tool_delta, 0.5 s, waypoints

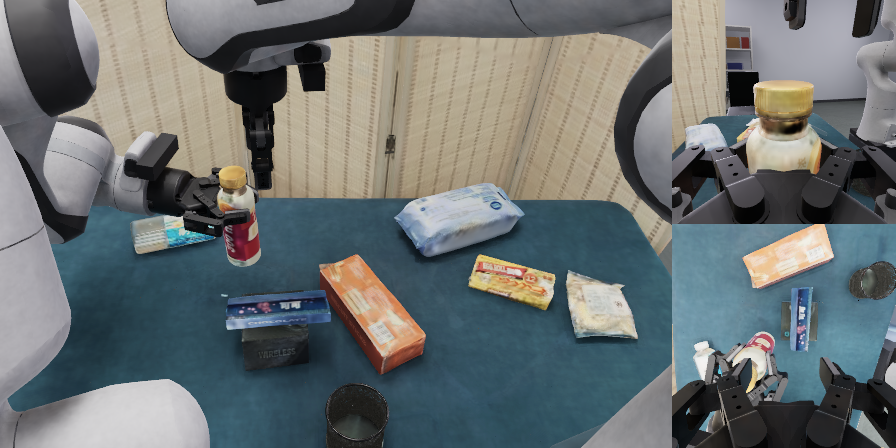R -90 420 609, -1 100 3, 16 3 -99, 66. L -119 534 660, 98 6 -17, -17 -1 -99, 42. Camera 774, 2 65 76, 100 -3 0

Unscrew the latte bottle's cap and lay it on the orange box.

R457439495496501498499 L500500500500500500460
